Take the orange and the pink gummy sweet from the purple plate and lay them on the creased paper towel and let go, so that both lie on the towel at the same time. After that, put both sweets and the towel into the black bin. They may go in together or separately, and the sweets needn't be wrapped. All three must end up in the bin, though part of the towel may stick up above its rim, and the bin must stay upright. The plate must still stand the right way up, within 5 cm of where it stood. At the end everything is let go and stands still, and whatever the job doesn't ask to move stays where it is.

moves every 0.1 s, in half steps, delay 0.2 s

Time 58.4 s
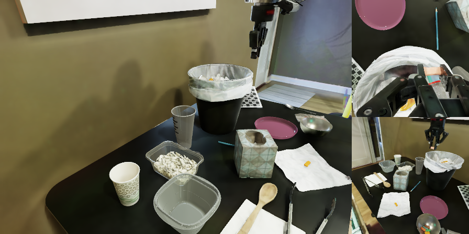C526 R566544466497600501440499420028e621453359

R410612613497504494490
R436650578497502494490
R466674535496500496490
R485680510
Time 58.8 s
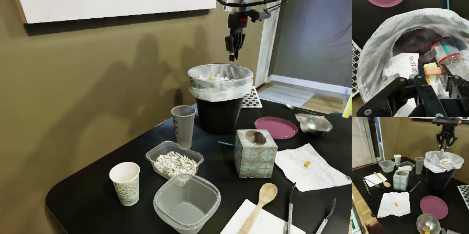C526 R557554480499600500438499422028e609465372

R490662501
R491646493
R488602495
R486566497
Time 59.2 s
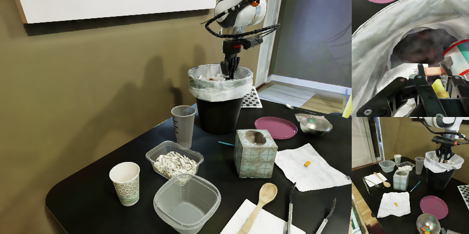C526 R557580481501600499437500422028e605475379

R486534499
R486516501
R486512501
R486512499
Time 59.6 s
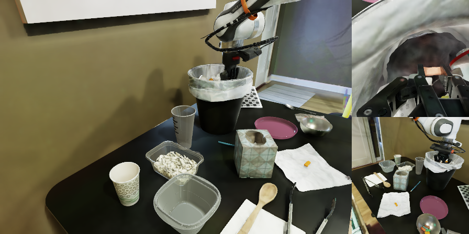C526 R557584481501600499437500422028e604477380

R486512499
R486512499
R486512499
R488512499
R492512499
R496512502
R498510502
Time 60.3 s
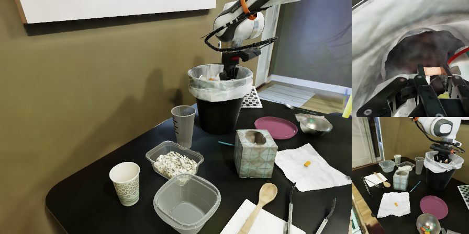C526 R555585481500600499438499422028e604477380

R498506502
hold
hold
R500496502
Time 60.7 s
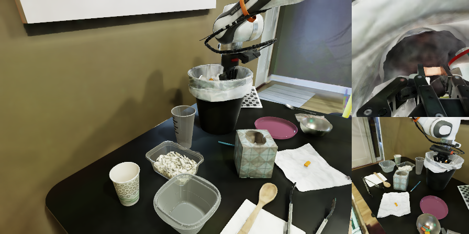C526 R555586480500600499438499421028e603478380

R500496502
R502496504
R502496502
hold
hold
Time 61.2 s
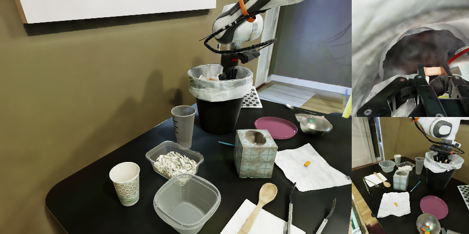C526 R555586481500600500438500421028e603478380

hold
hold
R500502498500500498518
R500502498500500498518
R502502498500500498518
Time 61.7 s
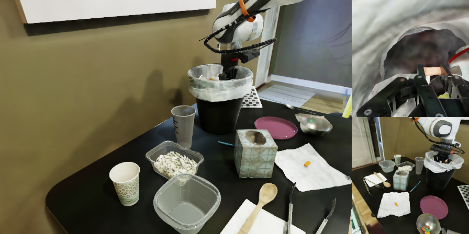C526 R555586481500600500438500421032e603478380

R502502498500500500510
hold
hold
hold
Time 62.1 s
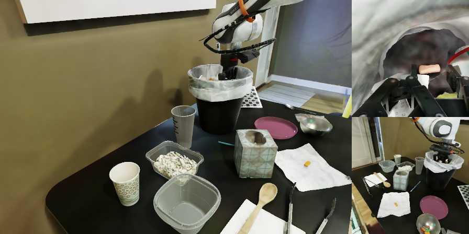C526 R555586481500600500439500421046e603477379

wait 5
R502474500
R502446500
R502378500
R500318496
R514272481
R526254466498502498500
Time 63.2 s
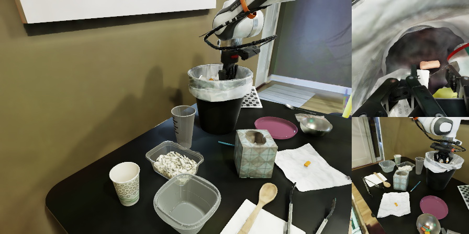C526 R554573482499600500439500421046e606472377

R560300426498506496500
R588356392498508496500
R616436355496512496500
R633494327496516496500
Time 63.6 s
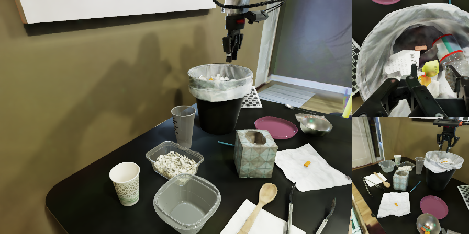C526 R559544478499600501438500422046e613462369

R636520315496516498500
R634524315500516500500
R628520318502514502500
R623510324504514502500
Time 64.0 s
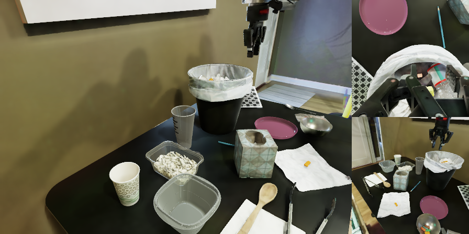C526 R580544455502600498431500428046e629447352

R616518331506514505500
R611528339506514505500
R606554354506512505500
R602578368508512505500
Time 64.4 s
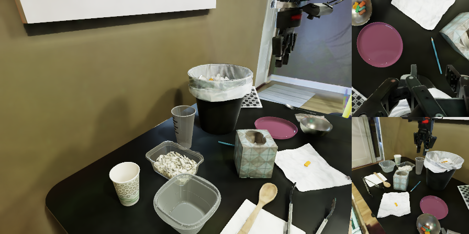C526 R595548435503600497426500432046e643441337

R588608389508508505500
R576630405508504503500
R558648430506502503500
R545660450
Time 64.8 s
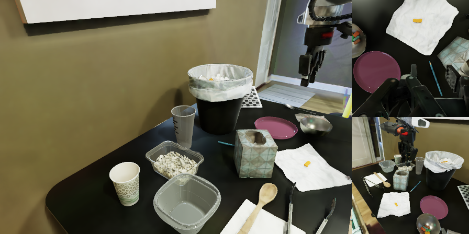C526 R609566416501600497424499435046e654440327

R533664473
R527670491
R520660504
R515650510
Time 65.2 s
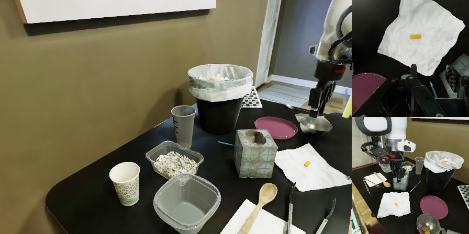C526 R613586409499600499423498436046e649441333

R510622515501496494500
R508600517503496494500
R504584519503494494500
R500574520502496496500
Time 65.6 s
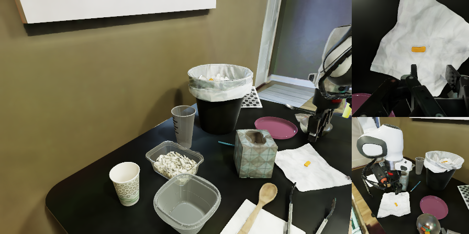C526 R615605406499600498422498437046e634444348

R504576519
R506578519
R506570517
R504562517
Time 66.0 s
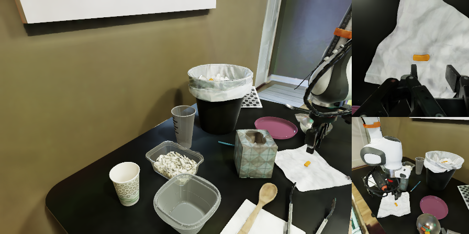C526 R616616406501600499423500436046e625451360

R498540518
R494520521
R492508521
R490500521
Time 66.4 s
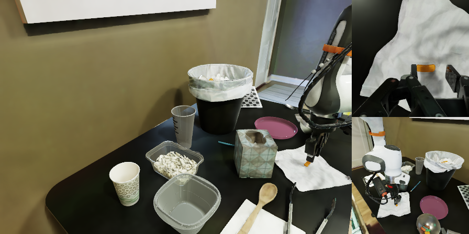C526 R617622406502600498423501436046e623455367

R492500519
R492500517
R492500515
R495500514
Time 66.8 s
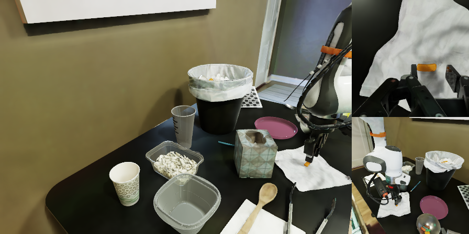C526 R617622406502600499423501436046e623455368

R497502510
R500502504
hold
hold
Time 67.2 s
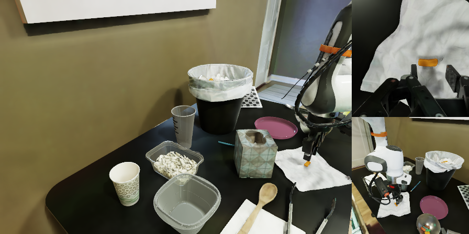C526 R616622408501600499423500436046e624455368

hold
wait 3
R500506502500500500507
R500510504500500502507
R500514504500500502505
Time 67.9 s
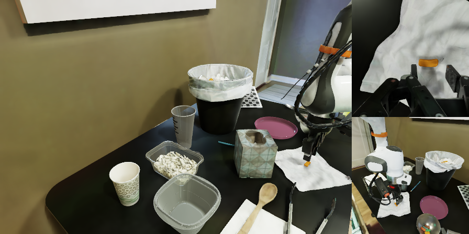C526 R616623408501600499424500436050e624456369

R502518504
R504520504
R502518504
R500520502
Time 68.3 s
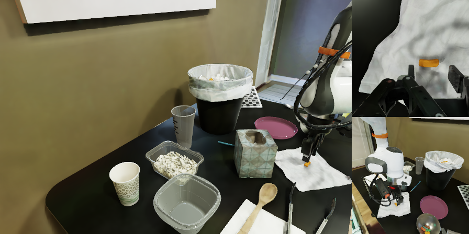C526 R616625408500600499423500436053e624457371

R500520502
R500518502
R500520502
R500520502
